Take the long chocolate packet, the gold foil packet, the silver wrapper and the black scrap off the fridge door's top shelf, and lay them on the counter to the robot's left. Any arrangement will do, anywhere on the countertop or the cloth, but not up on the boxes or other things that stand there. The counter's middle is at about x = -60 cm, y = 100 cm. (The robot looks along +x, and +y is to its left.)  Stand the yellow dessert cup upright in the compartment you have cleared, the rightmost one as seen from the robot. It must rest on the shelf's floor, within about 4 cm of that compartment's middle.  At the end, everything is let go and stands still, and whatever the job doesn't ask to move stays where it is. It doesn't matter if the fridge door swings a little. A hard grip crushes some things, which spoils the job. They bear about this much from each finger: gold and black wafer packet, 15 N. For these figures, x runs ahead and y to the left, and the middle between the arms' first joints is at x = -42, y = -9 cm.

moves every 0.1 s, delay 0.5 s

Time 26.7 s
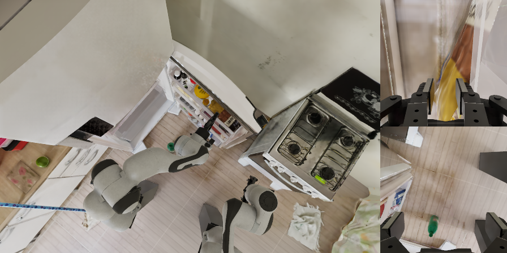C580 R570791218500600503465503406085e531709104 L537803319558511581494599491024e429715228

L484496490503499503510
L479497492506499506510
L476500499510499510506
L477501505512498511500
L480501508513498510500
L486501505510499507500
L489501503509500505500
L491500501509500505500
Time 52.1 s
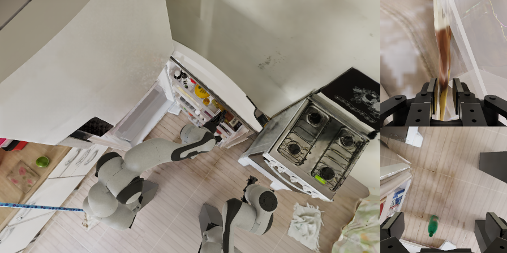C580 R570791218500600503465503406085e531709104 L547804323561528574453588505018e431720236

L498501498
L498502498
L497502498
L497502499
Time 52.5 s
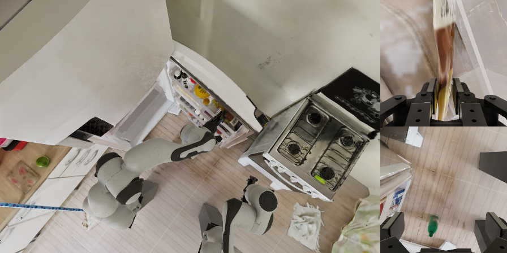C580 R570791218500600503465503406085e531709104 L547803323561527574454588506018e431720235

L498501499
hold
hold
hold
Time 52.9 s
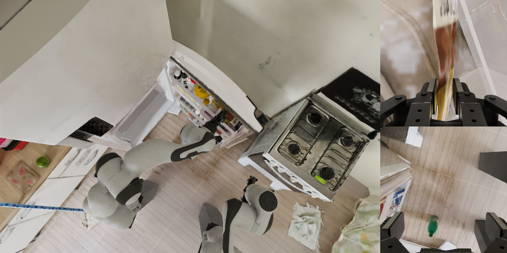C580 R570791218500600503465503406085e531709104 L547803323561527574454588506018e431720235

hold
hold
hold
hold
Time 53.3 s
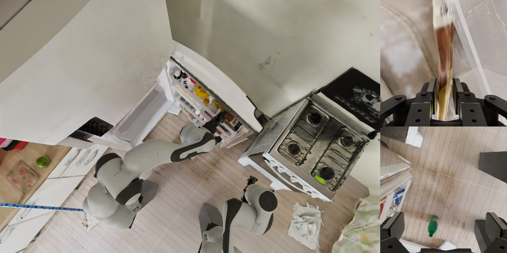C580 R570791218500600503465503406085e531709104 L546803323561528574453588506018e431719235

L501500501498499500500
L502501500496498500500
L503501499494498501500
L504501498493498503500
L505501498492499504500
L507501499492500504500
L508501500492500503500
L508502501492500503500
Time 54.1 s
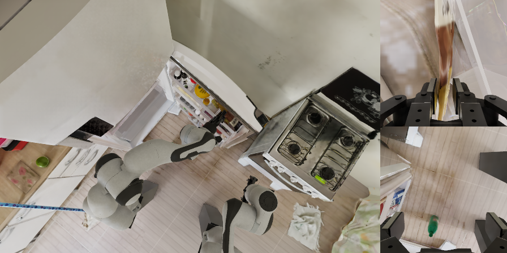C580 R570791218500600503465503406085e531709104 L546803323559529575454589502018e431719234

L509503500492500503500
L510503500492501503500
L511503500492501503500
L512504500493501502500
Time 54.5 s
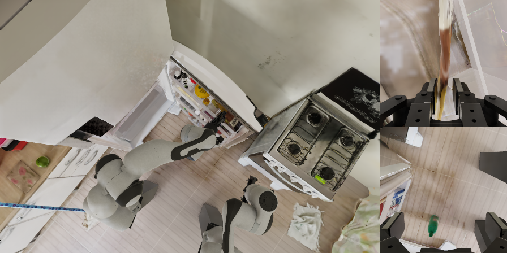C580 R570791218500600503465503406085e531709104 L546804321556536575452587494018e431719233

L513504500494501502500
L514505500494501501500
L515506499494502501500
L515506500495502500500
